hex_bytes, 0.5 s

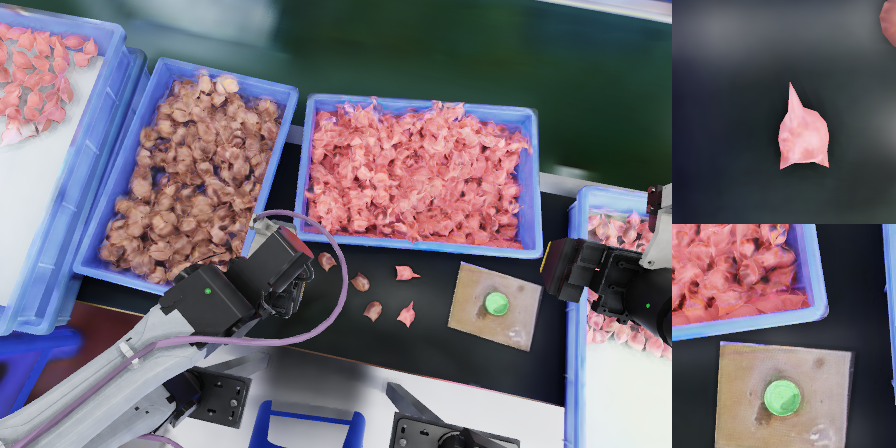R 299 453 68, 11 88 46, 98 0 -22, 93. L -102 672 80, 8 96 26, 97 -1 -24, 54. Camera 772, 0 97 25, 100 0 0

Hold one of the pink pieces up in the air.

8008008008008008000007908588CA80F7F27EC6C7
